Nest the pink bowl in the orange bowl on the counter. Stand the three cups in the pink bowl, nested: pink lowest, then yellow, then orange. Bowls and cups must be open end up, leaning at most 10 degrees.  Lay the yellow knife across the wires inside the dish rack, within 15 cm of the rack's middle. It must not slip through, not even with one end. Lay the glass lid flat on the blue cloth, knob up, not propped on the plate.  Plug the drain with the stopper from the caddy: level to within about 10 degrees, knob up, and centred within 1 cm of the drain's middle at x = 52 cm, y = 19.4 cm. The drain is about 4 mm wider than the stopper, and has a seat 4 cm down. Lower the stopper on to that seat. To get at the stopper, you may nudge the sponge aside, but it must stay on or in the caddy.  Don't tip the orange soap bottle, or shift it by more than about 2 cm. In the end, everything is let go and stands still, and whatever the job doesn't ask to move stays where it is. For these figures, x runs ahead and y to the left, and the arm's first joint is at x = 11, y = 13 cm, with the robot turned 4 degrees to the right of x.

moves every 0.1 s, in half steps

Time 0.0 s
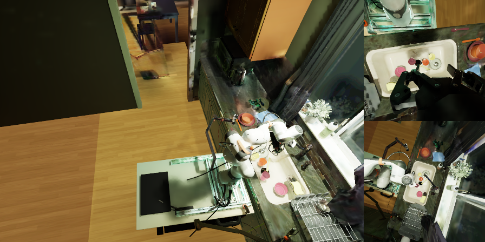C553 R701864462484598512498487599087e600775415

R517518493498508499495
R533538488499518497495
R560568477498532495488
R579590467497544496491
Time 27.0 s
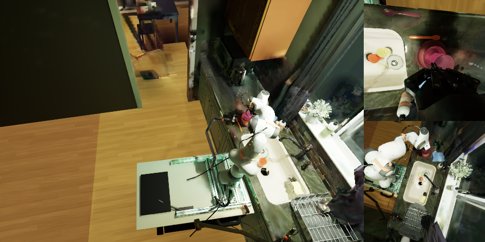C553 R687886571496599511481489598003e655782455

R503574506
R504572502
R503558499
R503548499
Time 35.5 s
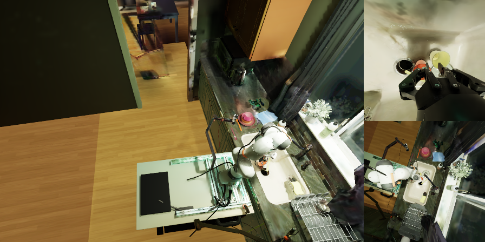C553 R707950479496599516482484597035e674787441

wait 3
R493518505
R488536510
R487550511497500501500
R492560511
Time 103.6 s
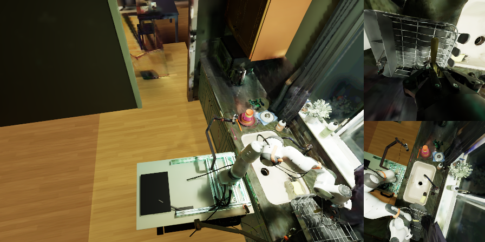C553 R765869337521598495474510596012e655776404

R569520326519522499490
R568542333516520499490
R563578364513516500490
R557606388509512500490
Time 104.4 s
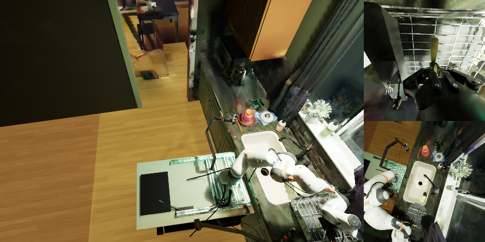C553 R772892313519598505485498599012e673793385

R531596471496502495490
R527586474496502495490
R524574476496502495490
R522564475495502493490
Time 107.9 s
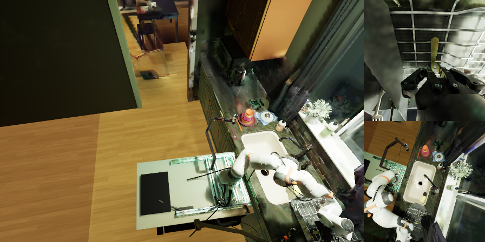C553 R775909310521598503486500599027e680800382

R498500499500500500506
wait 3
R498472499
R498444499
R498398499
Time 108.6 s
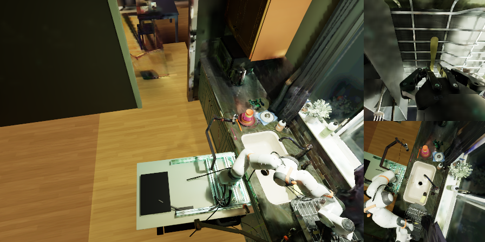C553 R776906310521598503486499599030e679799382

R498360499
R495336502
R491330504
R493344530
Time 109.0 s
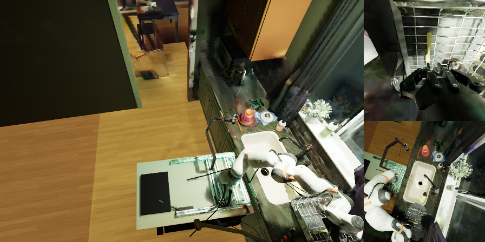C553 R777883311523597505486498599030e674793386

R497360557495500502500
R504402595493500501500
R508436626490500502500
R505472652492500502505
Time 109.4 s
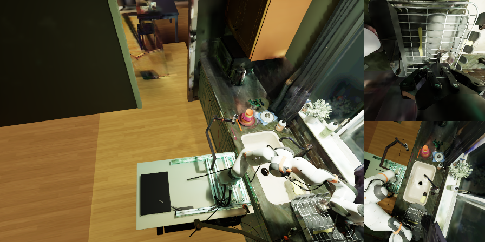C553 R779867324523597504486499599030e669786393

R503492660490500502505
R500504658489500499505
R494510656488500496500
R489518653488500496500
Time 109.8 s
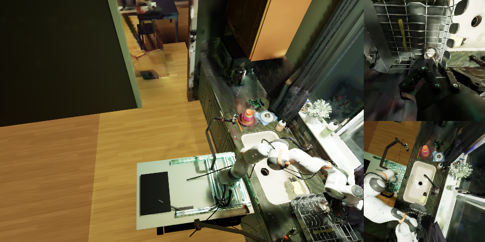C553 R783867349523597502486501599035e664780403

R484524650489500494500
R479532647488500493500
R475540645488500493500
R468552641488500493500
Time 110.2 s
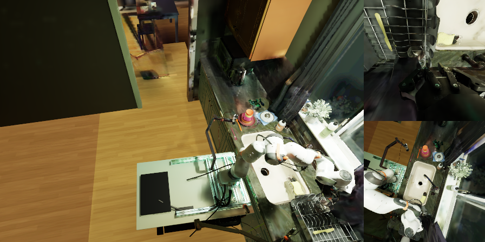C553 R783872373525597500486504599035e659776410

R465560638488500493500
R460568631489500494500
R456574626490500493500
R452582617490500493500
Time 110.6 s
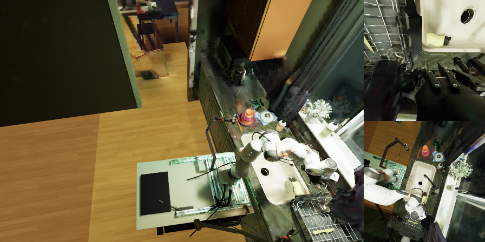C553 R779883394526596497486507599035e655774415

R450588612490500493500
R449598604490500493500
R452604599491500491500
R460616588493500492500
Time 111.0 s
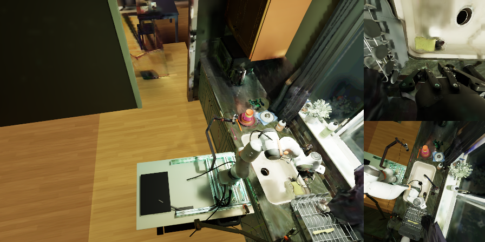C553 R772898411528596492487512598035e656775418

R470630577495498493500
R484646560498498495500
R497656544
R507646524
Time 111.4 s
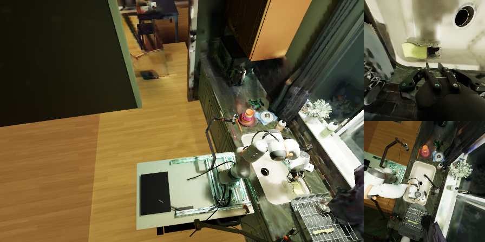C553 R767918420530595491487514598035e666779418

R514632512
R522588505
R526548502498496495500
R525518504497496494500
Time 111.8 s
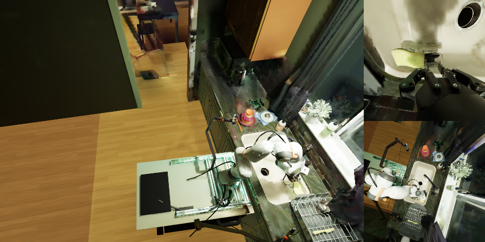C553 R767931420529595491488513598035e677785419

R520502504497496494500
R516498504498496495500
R513498505
R509502500
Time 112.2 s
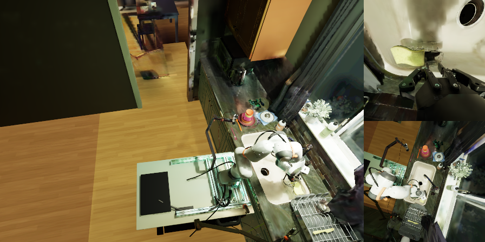C553 R769931421531595491487514598035e678786421

R504504500
R502504501
R502504501
hold
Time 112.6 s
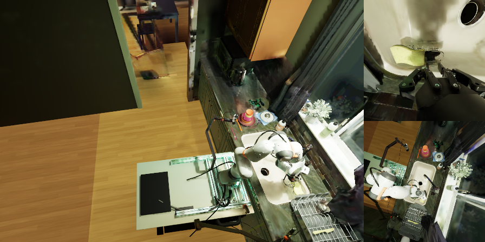C553 R770931421532594491486514598035e679787421

hold
hold
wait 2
R500518504500502500500
R501538507502504501500
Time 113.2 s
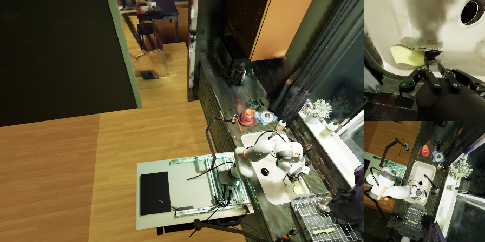C553 R770932421532594491487514598035e679787421

R503550506
R507556504502506501500
R512548499
R515540497
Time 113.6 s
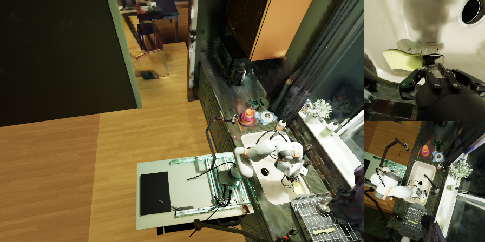C553 R770939421531595491489513599035e684791423

R514526494
R513516493
R508508493
R505504496
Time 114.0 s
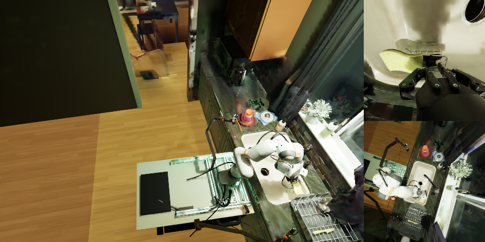C553 R771942421531595491489513599035e687794424

R505510496500502500516
R506516492500502500516
R509520491500502500513
R509520491
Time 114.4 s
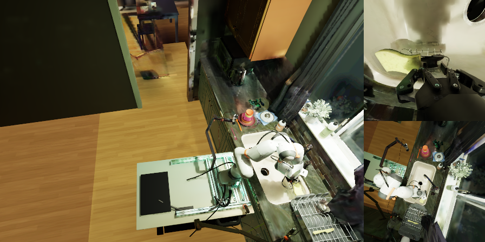C553 R772943420531595490490513599051e688795424

R507518495
R506512497
R505508498
R505504498
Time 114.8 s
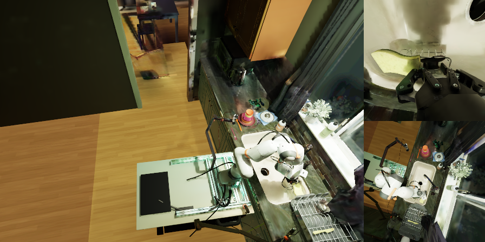C553 R772945419531595490490513599051e689796424

R504502497
R503500499
R503502499500502500460
R503502499500500500460
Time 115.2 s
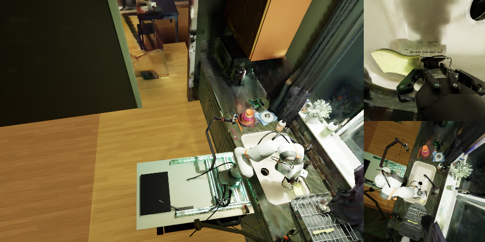C553 R773945419531595490490513599044e689797424

R503502499500500500460
R500502500500500500460
R500502500500500500460
R500502500500500500460
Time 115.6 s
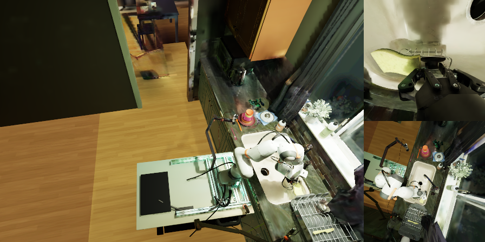C553 R773945419531595490490513599040e689797424

R500482500
R499460502
R496436503
R491412504
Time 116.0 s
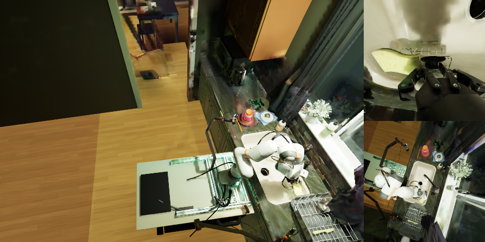C553 R773944419531595490491513599040e688795424

R473386508500498500490
R454368510500500500490
R408386510502510501490
R365414508504522502490
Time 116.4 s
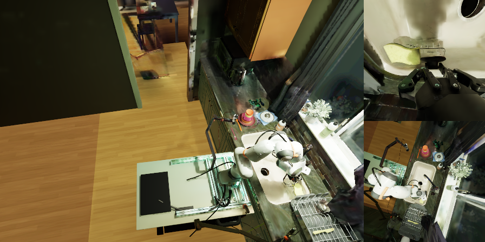C553 R771931421533594490495512599040e679787423

R332458509506534501490
R324490511507542499490
R363498516507532499490
R391524522510534498490
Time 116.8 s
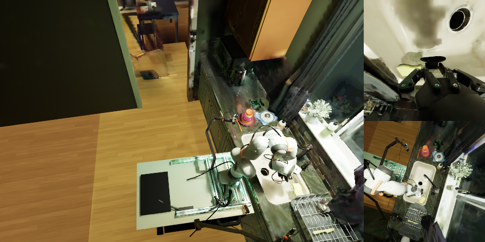C553 R751930421531594486512510599040e670781429

R429520519508526498490
R433546519508532498490
R456584524508536498490
R471624530508540498490
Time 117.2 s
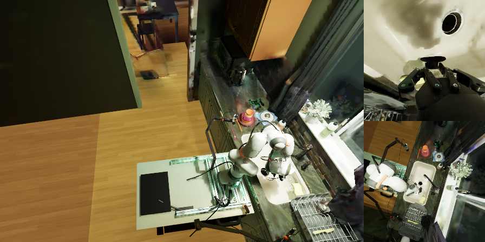C553 R744935425531594487529504596040e671785441

R491652529505540498490e590656672
R507666524503538499490
R516652522501532498490
R517636520503528499490
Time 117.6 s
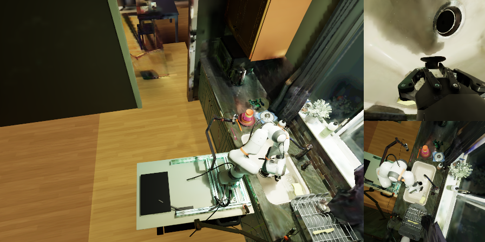C553 R744955429530594483546501589040e682804461

R511592513503518499490
R505552507504512500490
R499524502504506502490
R495508502504506502490
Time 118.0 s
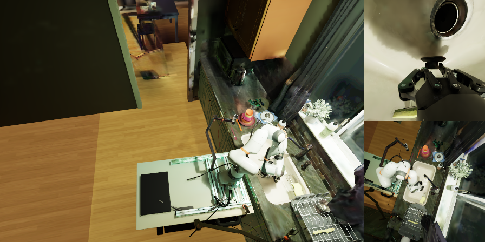C553 R746964430530593481550501586040e685815467

R492502502504504502490
R490502502505504503490
R488502501504504502490
R489502503
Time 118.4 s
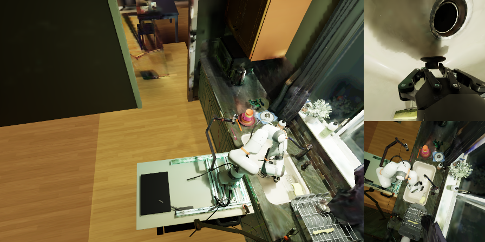C553 R746964429530594481552501586040e686815466

R491500504e503488486
R493498505e502488488
R494496503
R494492499
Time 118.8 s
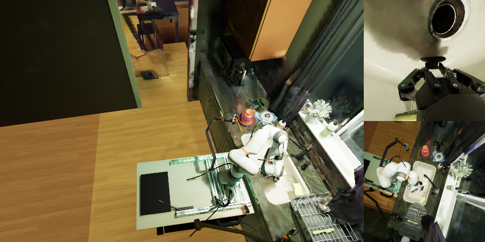C553 R746965431530594483553499585040e687815465

R496490495
R497494496
R497496496
hold
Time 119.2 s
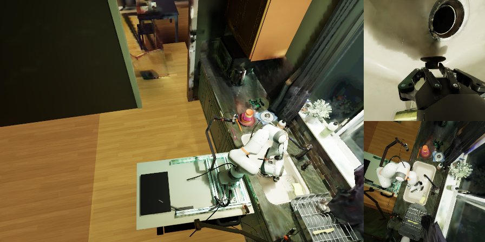C553 R745964430530594483552499585040e686813464

hold
hold
hold
hold
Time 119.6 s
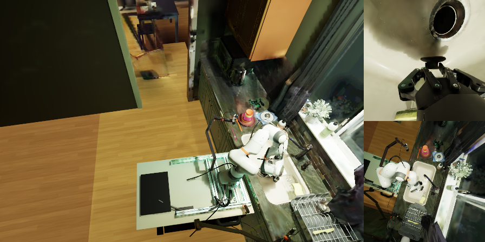C553 R745964430529594482552500585040e686813464

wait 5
R503510499
R500520500
R500524500
R501530498
R502528496
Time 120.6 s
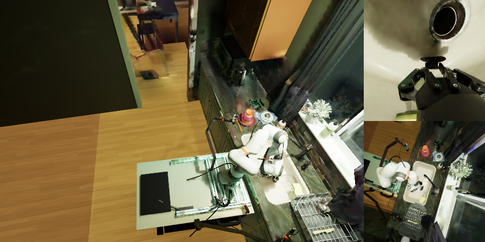C553 R744965430529594482553500585040e686814465

R505526496
R505520498
R507516499
R506514501
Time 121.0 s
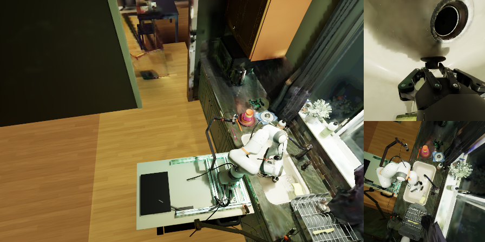C553 R744966430528594481553501585040e687815465

R506514501
R506514501
R506512501
R504510500
R503506499
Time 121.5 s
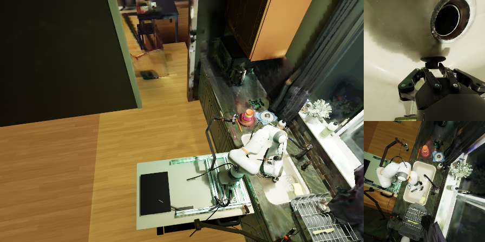C553 R745968430529594482552500586040e687817466

hold
hold
hold
R502502501502500501527
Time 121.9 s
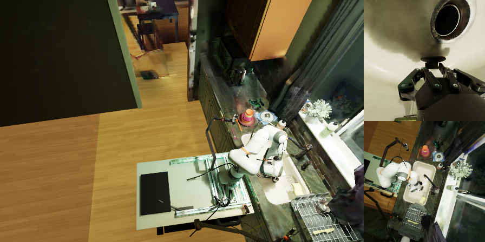C553 R745968430529594482552500586040e688818466

R502502501502500501527
R502502501502500501527
R500502500500500500520
R497500501502500501512
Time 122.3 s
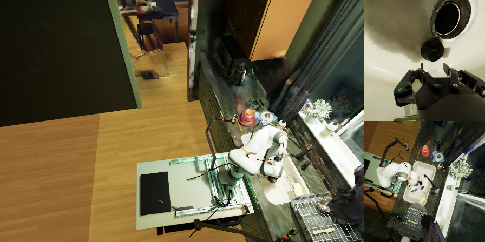C553 R745968430530594482552500586066e688818466

R496500503
R496498503
R496498503
R496498503
R497498501
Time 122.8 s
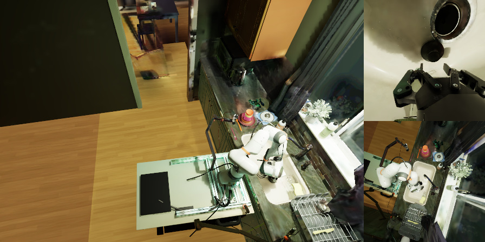C553 R745969430529594483552500586068e688818466

hold
hold
hold
hold
hold
R501496503
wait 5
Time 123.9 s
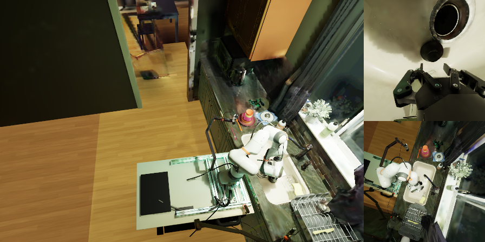C553 R745968430529594483552499586068e688818465

hold
R497500496
R497500496
R491500500501502507500
R487502502505504512500
R483502507509506521500
R486498509515506526500
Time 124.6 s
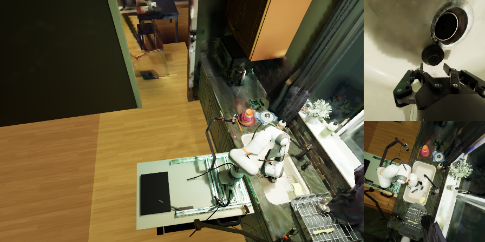C553 R741970431522596485553501585068e691814457

R490494510519508528500
R495488509521508529500
R497486505518506525500
R491492509516502522500
